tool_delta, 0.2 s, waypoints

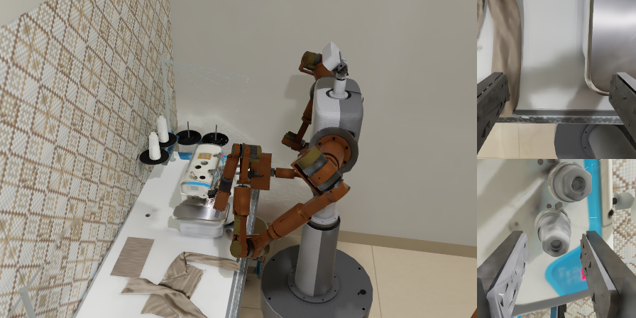R -11 1154 1608, -99 0 14, 2 -98 17, 24. L -76 1141 1329, -24 97 3, 13 0 99, 50. Camera 1330, 0 56 83, 100 0 0

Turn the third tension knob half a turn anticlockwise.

R503501499500500550499 L499503499500500499499
